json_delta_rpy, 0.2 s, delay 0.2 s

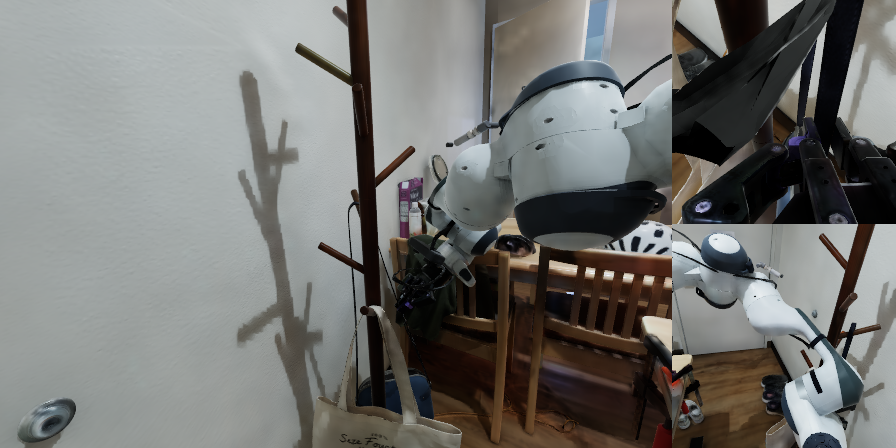R 633 -95 60, 53 55 -64, 74 -67 4, 15. Camera 297 562 502, 62 -75 -24, -78 -62 -10

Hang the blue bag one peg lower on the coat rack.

{"arm": {"position": {"x": 2.2, "y": 4.1, "z": -3.8}, "rotation": {"roll": 0.6, "pitch": -0.5, "yaw": 0.0}, "grip": 0.00}}
